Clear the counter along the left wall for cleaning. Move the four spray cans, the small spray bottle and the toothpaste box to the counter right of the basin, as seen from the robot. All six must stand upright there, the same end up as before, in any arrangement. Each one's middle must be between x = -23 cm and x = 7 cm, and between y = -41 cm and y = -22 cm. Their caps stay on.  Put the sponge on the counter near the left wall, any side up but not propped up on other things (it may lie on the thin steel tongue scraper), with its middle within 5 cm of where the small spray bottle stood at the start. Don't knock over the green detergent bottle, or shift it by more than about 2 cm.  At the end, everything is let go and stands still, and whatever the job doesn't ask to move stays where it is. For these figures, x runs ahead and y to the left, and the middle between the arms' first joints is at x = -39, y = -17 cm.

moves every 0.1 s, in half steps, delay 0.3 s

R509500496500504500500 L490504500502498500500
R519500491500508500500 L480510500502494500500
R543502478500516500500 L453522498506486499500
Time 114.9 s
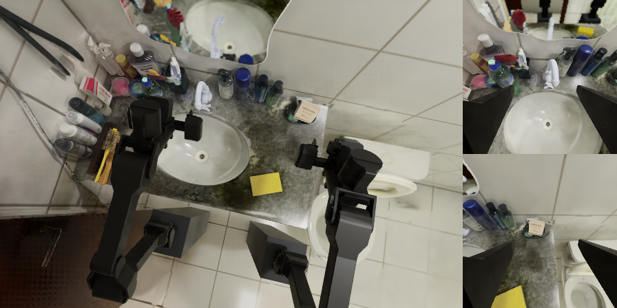C579 R563665289518564575597499478086 L459667315515565575598500481087

R564504470498522500500 L433528498510480498500
R588506458498532500500 L402542495512474500500
R602504447498538500500 L387548492514470499500
R608504436498542500500 L378552488516466501494
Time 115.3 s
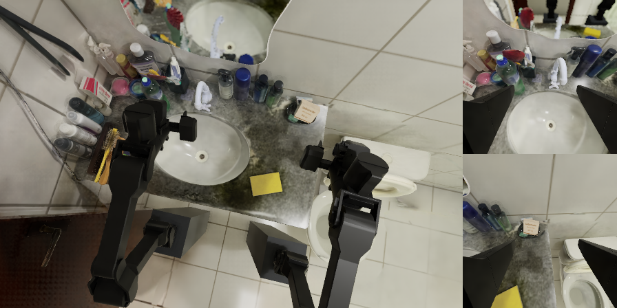C579 R566665287521563574596499473086 L454669315511563576599500485087

R607504430498542500500 L375552484516464501494
R602504421498544500500 L376550478517464503486
R597504416498544502500 L377550471517464505488
R589502407500544502500 L381552460517466505482
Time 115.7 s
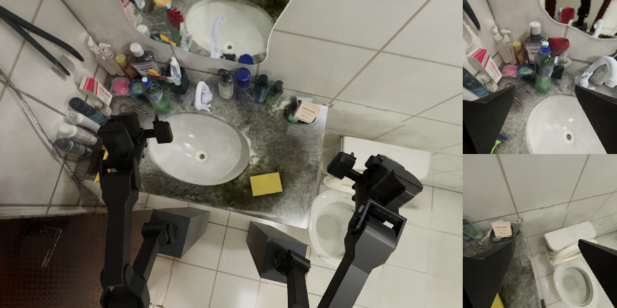C579 R586666277539565566587499450086 L432679313494556583600500507081

R584498402500544500500 L382552452517466505492
R575500395500544500500 L385550446516466507493
R568498390500544500500 L388550443516466507507
R556496394500540500500 L398548443514468508500
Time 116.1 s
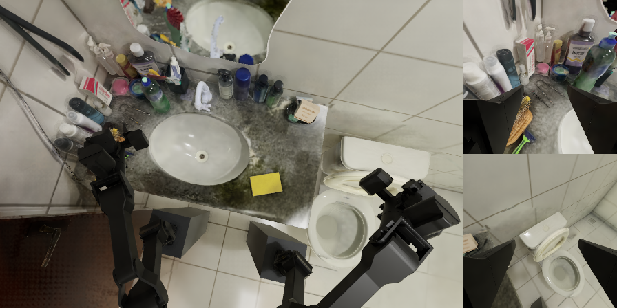C579 R608666257558566548564499423086 L404690306469544584594499535053

R548496404500536500500 L407546446512470508500
R539496422500528500500 L427536456510476508500
R531498437500522500500 L441530464507480507500
R519500460500514500500 L461518477505488503500
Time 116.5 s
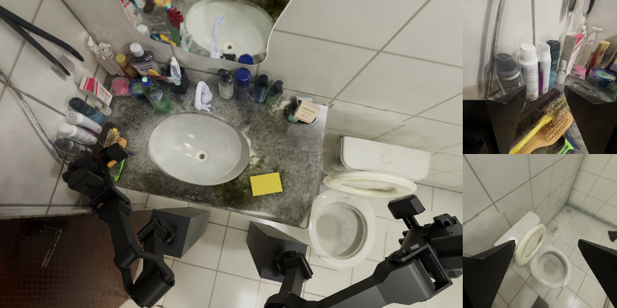C579 R621666236570566529540499408086 L382700295448533579583499555052

R511498474500510500500 L475512484502492502500
R506498489 L491506494
R503500495 L498504498
hold
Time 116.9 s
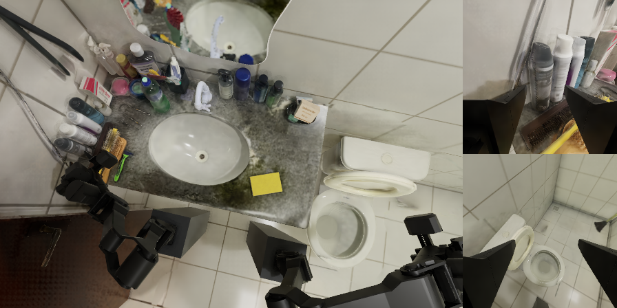C579 R626665224573566519526499404086 L371705288437528573576500565052

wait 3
L494496509502496500500
L487494519502492502500
L470494534504490501500
L457498544504488501500
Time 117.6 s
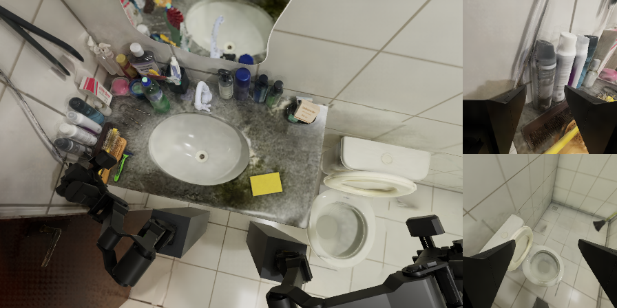C579 R627665223573566518525499403086 L370706288437527572575499566052

L461502542502494502500
L467508532
L476508523
L481506520
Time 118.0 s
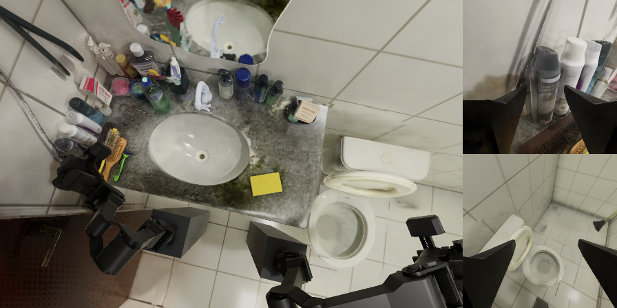C579 R627665223573566518525499403086 L364706295432525569571499571052

L490502510500498500460
L500500500500500500500
L500500500500500500510
L502502498500500500511
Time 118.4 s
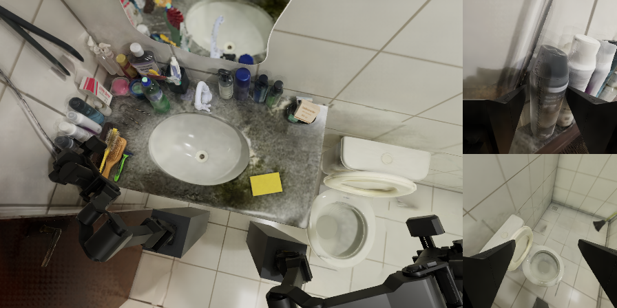C579 R627665223573566518525499403086 L360708299432526568570499571048

L500500500500500500510
hold
hold
hold
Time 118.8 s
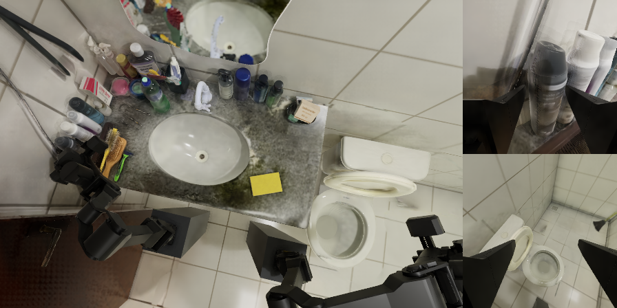C579 R627665223573566518525499403086 L361708299432526569571498571053

hold
L500502500500496500500
L500506500500490500500
L498508502502486502500
L498510502502486502500
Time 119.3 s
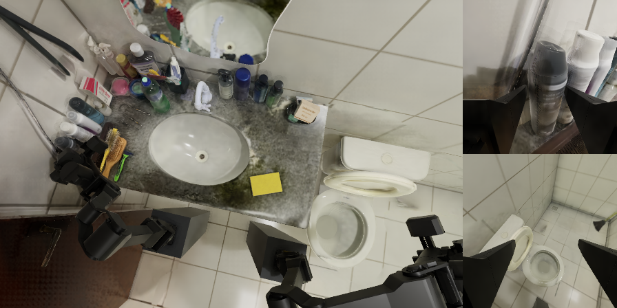C579 R627665223573566518525499403086 L361708299432526568571499571051

L496506503502488500500
L493504505500490500500
L495502505500496500460
L498500502500500500460
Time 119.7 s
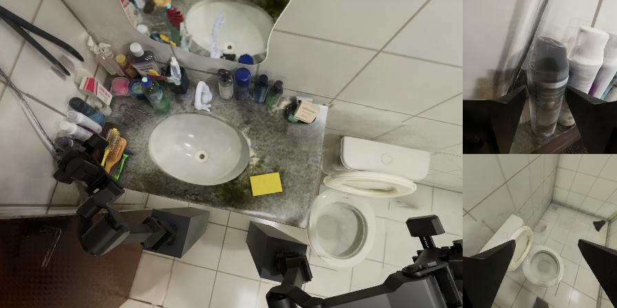C579 R627665223573566518525499403086 L360710300426525562564499577051

L500500500500500500460
L500500500500500500460
L504490497500500500460
L507482495
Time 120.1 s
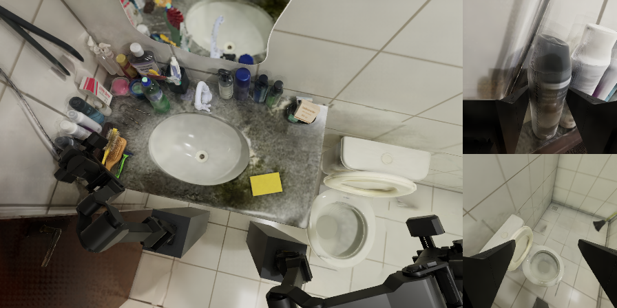C579 R627665223573566518525499403086 L359710300424525560562499578042

L522462488
L534446484
L535428481
L529416483
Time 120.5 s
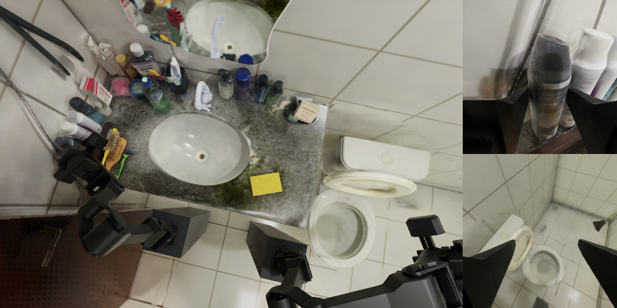C579 R627665223573566518525499403086 L360709300425526560562499578042

L522422486
L518436489
L511456494
L508472497
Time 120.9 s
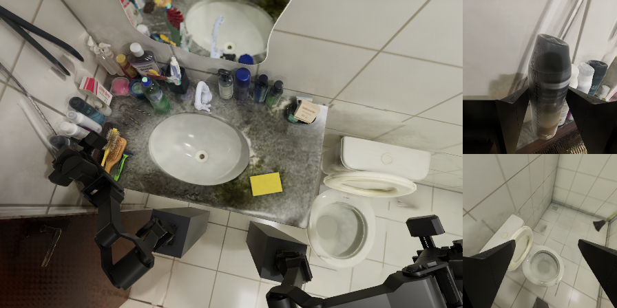C579 R627665223573566518525499403086 L367693296425526561563499578042

L502488500
L500494500
hold
hold
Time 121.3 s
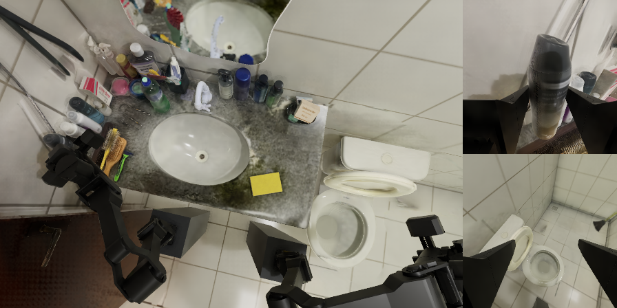C579 R627665223573566518525499403086 L369686295425526561563499578042

hold
L511498504500502500490
L524500510500508500490
L553506521500516500490
L576510529500524500490
L607510542500534500490
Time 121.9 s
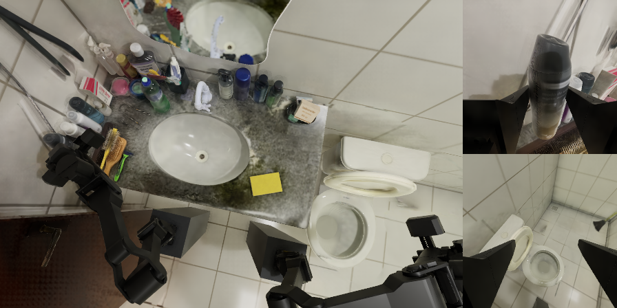C579 R627665223573566518525499403086 L369685295425526561563499578042

L622512547500540500490
L635512549500542498490
L634510547500542498490
L638508542500544500490
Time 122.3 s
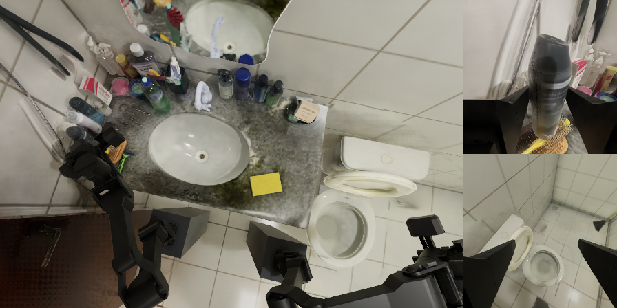C579 R627665223573566518525499403086 L384686301435525572574499567042

L637510536500544500490
L639510528502544500490
L640510519502544500490
L641514507500546500490
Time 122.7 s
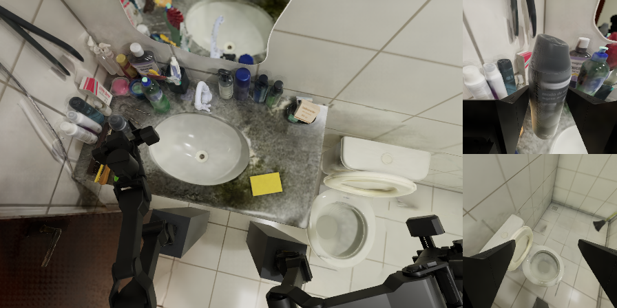C579 R627665223573566518525499403086 L412688311461526588591499541042

L642514499500546500490
L642514489500544500490
L643514480500544500490
L642514474500544500490
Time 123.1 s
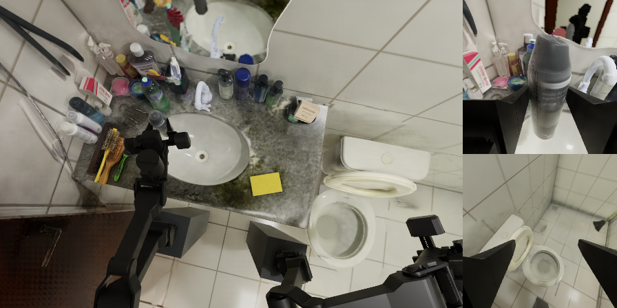C579 R627665223573566518525499403086 L444691315494525597600498507042

L639512471500542500490
L641510472500540500490
L644508476500538500490
L648506486500534500490
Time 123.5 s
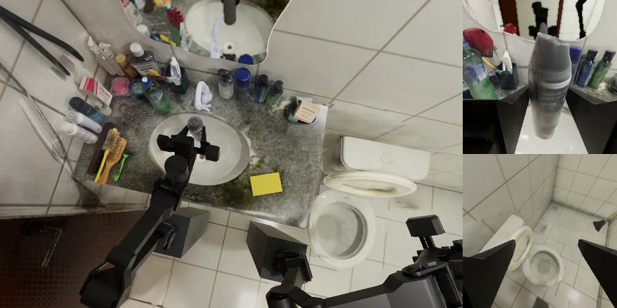C579 R627665223573566518525499403086 L470693311521525595598499479042

L649508491500530500490
L648506498502528500490
L648506500502526500490
L649504504502524498490
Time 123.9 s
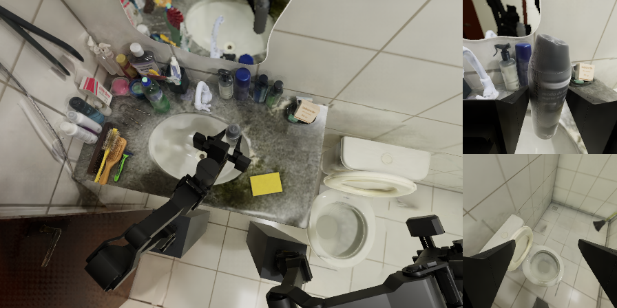C579 R627665223573566518525499403086 L503696306548526584587499451042

L649506504500524500490
L645504506500522500490
L643504507500520500490
L623504506502518500490
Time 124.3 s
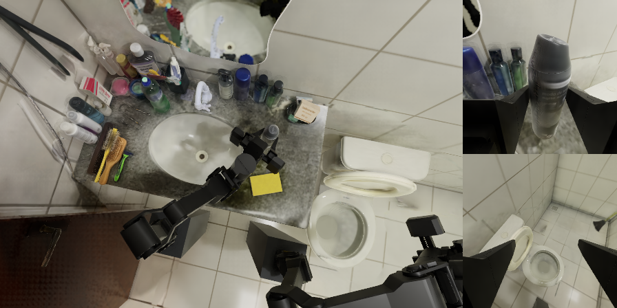C579 R627665223573566518525499403086 L533698306562525575577498437042

L607502505502516500490
L576516507500512500490
L556532508500508500490
L530542507
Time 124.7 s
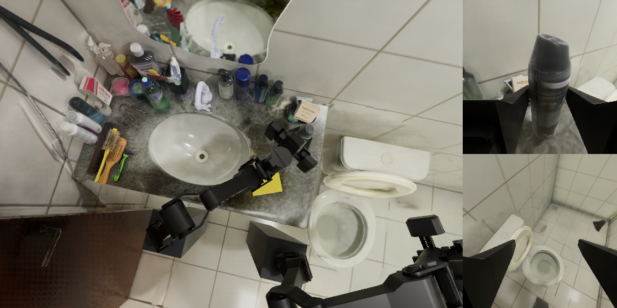C579 R627665223573566518525499403086 L557699307570525567569498428042

L515540505
L505530503
L502522502
L500510500500500500525
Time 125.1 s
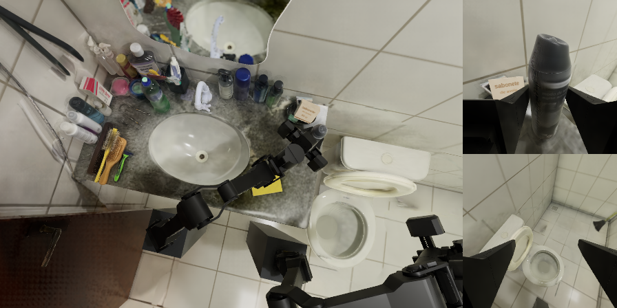C579 R627665223573566518525499403086 L569707308574525562564499424042

L500504500500500500525
L500500500500500500524
L500500500500500500505
hold
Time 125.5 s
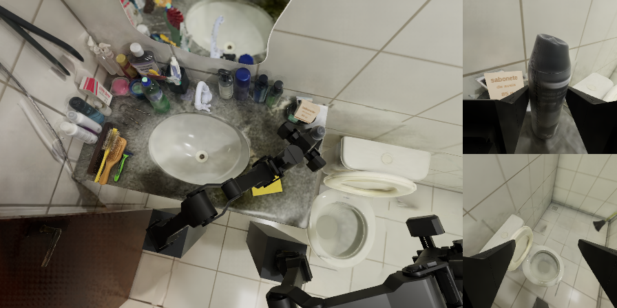C579 R627665223573566518525499403086 L570710309574525562564499424052

hold
hold
L491498494
L483494485
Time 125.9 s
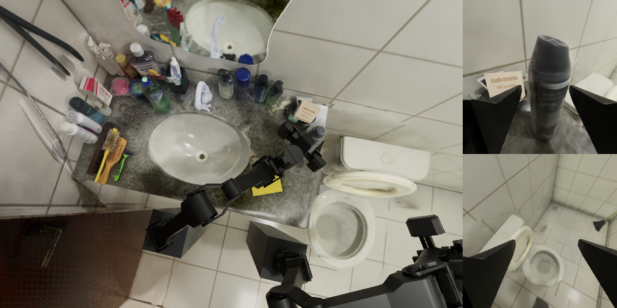C579 R627665223573566518525499403086 L570710309574525562564499424066

L459488467
L439484456
L413486459500494500500
L393486471498488500500
L374488488498484502500
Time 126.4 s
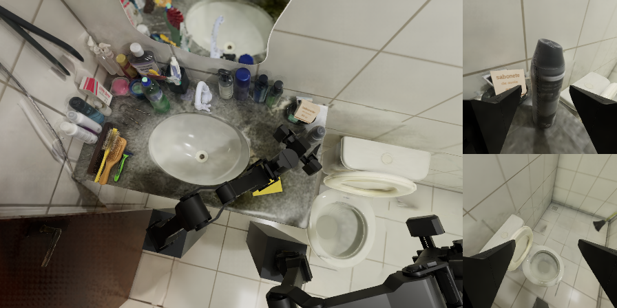C579 R627665223573566518525499403086 L564708304575525562564499423066

L362488501498480502500
L357490506500478500500
L357490506500478500500
L357490508500476500500
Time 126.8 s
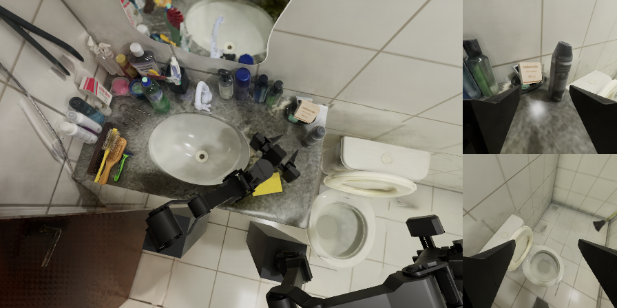C579 R627665223573566518525499403086 L542704300569525568570499429066

L357488509500476500500
L358492513498474500500
L359492517500472502500
L360496525500468502500
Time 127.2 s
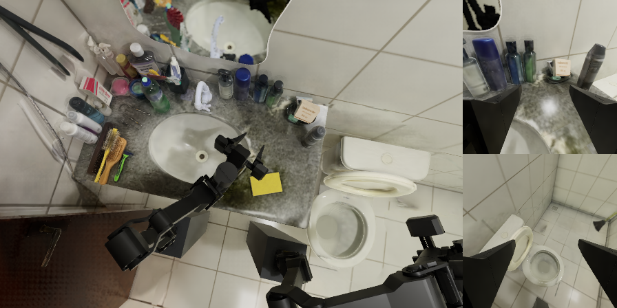C579 R627665223573566518525499403086 L513700302557525578581499442066

L362500533500466502500
L362502535498464500500
L362500535500464500500
L363500529500462500500
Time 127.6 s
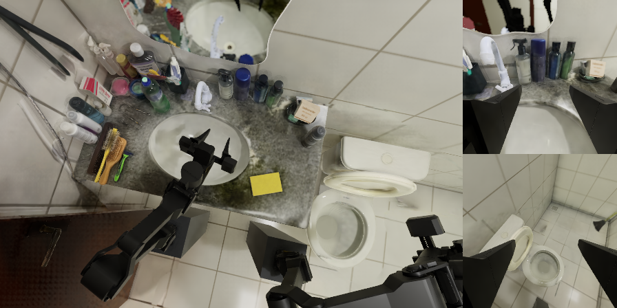C579 R627665223573566518525499403086 L484698307539525589592499460066

L364502523500462500500
L362500515500462500500
L359502507498460500500
L363502494500462502491
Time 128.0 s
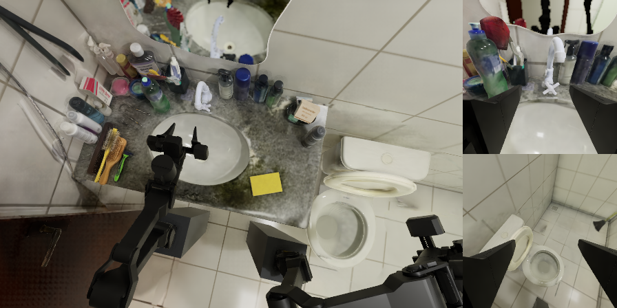C579 R627665223573566518525499403086 L456698313515525596599498485066

L361502484500460502491
L359504475500460500489
L363506472498462500494
L362510470498464500500
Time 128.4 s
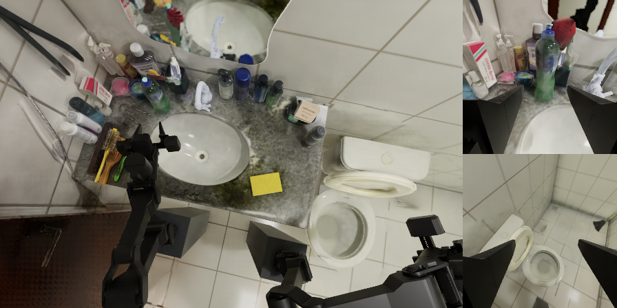C579 R627665223573566518525499403086 L432698315491525596600498510060

L362512470500464500500
L371514470500466500500
L383512472500470500500
L407512478500476500500
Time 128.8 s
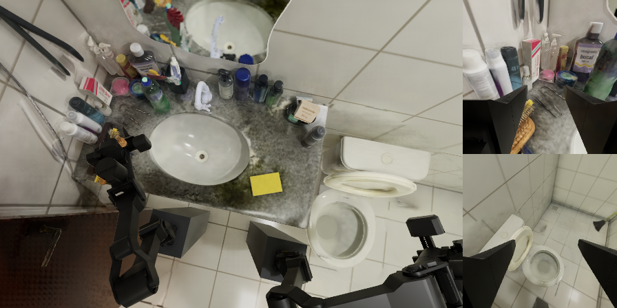C579 R627665223573566518525499403086 L403699309465525590593499536050

L424510483500480500500
L451506488500488500500
L468506492500492500500
L487504498
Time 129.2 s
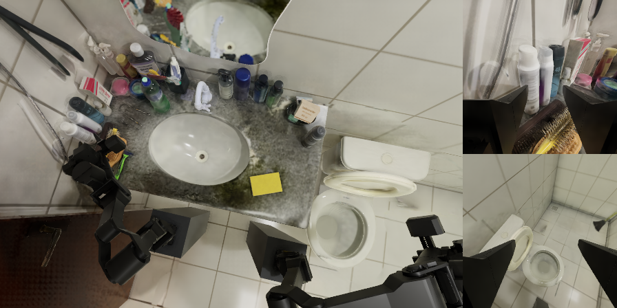C579 R627665223573566518525499403086 L378702304446525580583499556048

hold
hold
hold
hold
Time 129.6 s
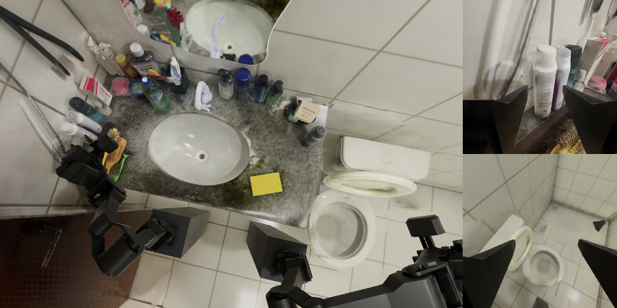C579 R627665223573566518525499403086 L372703302442525577580499560048

L495502507
L489506516
L477510531
L468514538
L472510536
L479508528
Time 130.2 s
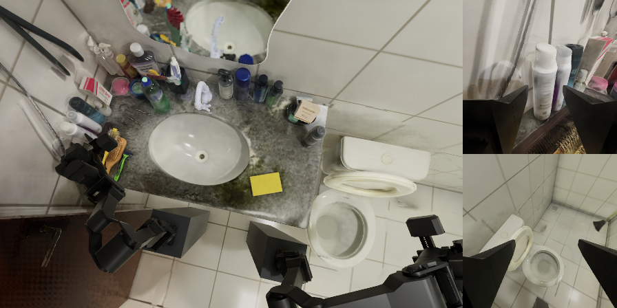C579 R627665223573566518525499403086 L370704305442525578580499560048

L485508521
L489504516
L493502507500500500460
L498500502500500500460
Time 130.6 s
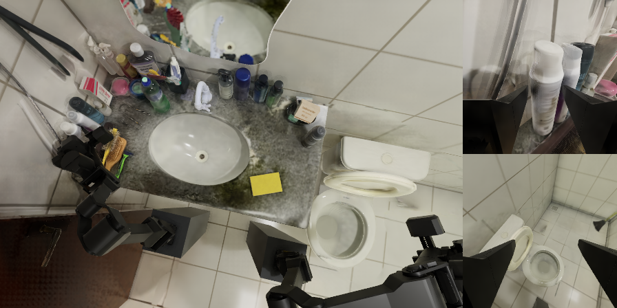C579 R627665223573566518525499403086 L366706311442525578580499560048

L500500500500500500462
L500500500500500500463
L502490498500500500463
L503482495
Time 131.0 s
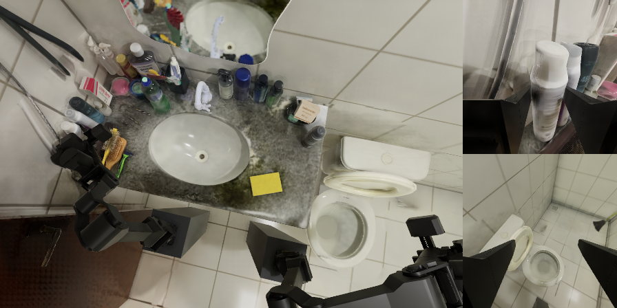C579 R627665223573566518525499403086 L364707312442525577580499560037

L506466491
L508452488
L513436483
L516428479
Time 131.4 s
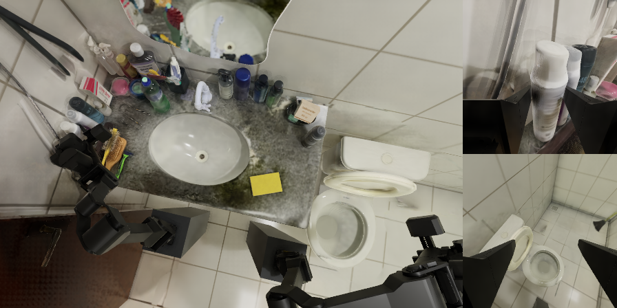C579 R627665223573566518525499403086 L365705312442526577580499560037

L515432479
L513442481
L510460488
L507474493
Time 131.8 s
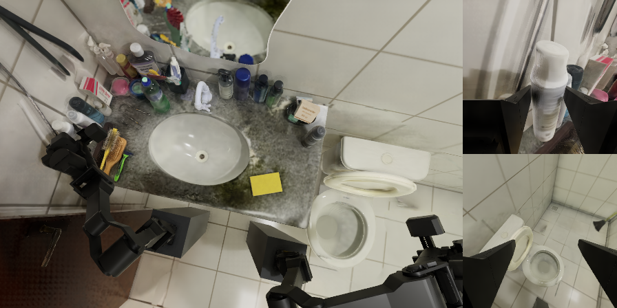C579 R627665223573566518525499403086 L367694309442526577580499560037

L504488497
L500494500
hold
hold
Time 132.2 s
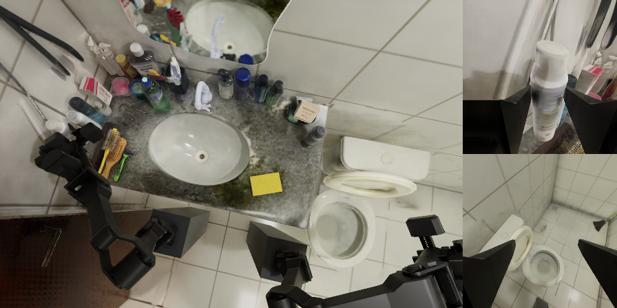C579 R627665223573566518525499403086 L369686306442526577580499560037

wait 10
L512496500500502500490
L524492498
L555484498500510500490
L577478496500516500490
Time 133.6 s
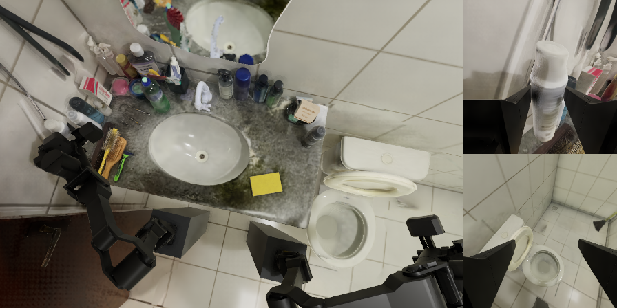C579 R627665223573566518525499403086 L369684306442525577580499560037

L608480503498524500490
L630482509498530498490
L640496521500536498490
L637508528500540500490
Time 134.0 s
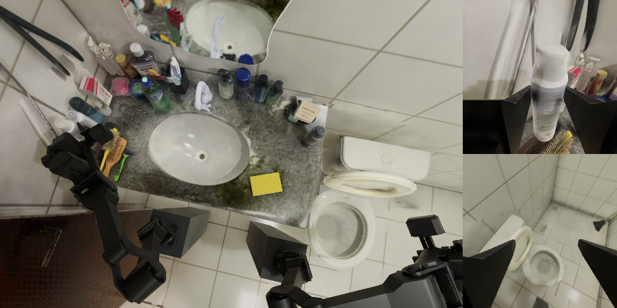C579 R627665223573566518525499403086 L378681306447525581583499555037

L636518530500542500490
L635518526500542500490
L638520520500542500490
L639520514498542500490
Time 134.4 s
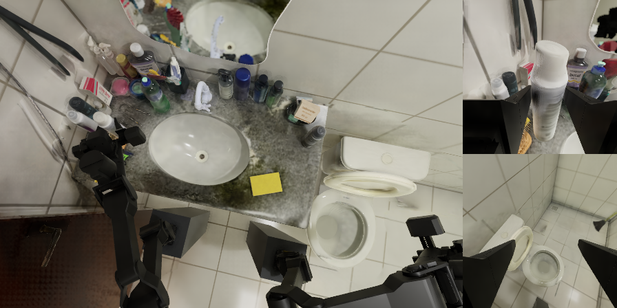C579 R627665223573566518525499403086 L409679311472525593596499529037

L639518505500542500490
L638520499500542500490
L639522493500542500490
L641518491500542500490
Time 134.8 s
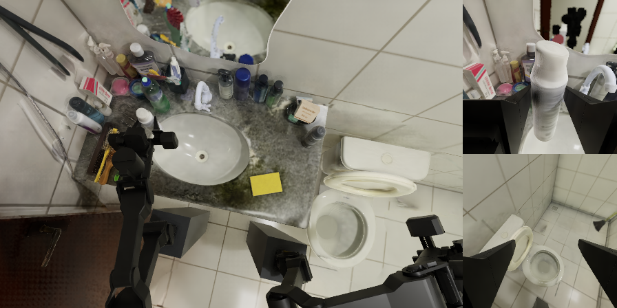C579 R627665223573566518525499403086 L438683314501525597600500499037

L640518487498540498490
L640518485498540498490
L642514489500536500490
L645514490500534500490
